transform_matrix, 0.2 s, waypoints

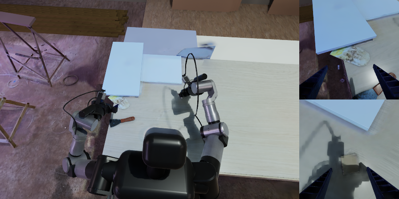R 614 -187 106, 47 27 -84, 51 -86 1, 75. L 441 314 186, 79 -22 -57, -26 -96 1, 103. Camera -112 16 1140, 53 4 -85, 8 -100 1
right matrix: 0.720 0.515 0.466 0.614 0.436 -0.857 0.274 -0.187 0.540 0.006 -0.842 0.106; gripper: 0.075
left matrix: 0.551 -0.264 0.792 0.441 -0.145 -0.964 -0.221 0.314 0.822 0.007 -0.569 0.186; gripper: 0.103

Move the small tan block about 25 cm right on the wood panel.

right matrix: 0.727 0.515 0.454 0.629 0.436 -0.857 0.274 -0.181 0.530 -0.002 -0.848 0.086; gripper: 0.074
